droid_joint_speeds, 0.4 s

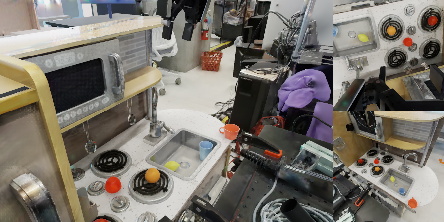R joints 1 -5 -7 -133 12 133 -7, 521 -28 423, 11 17 -98, 10 98 18, 66. Camera 223 405 524, 53 -70 -48, -80 -61 0

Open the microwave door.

[0.09, 0.16, 0.10, -0.11, -0.12, 0.60, 0.02, 0.30]
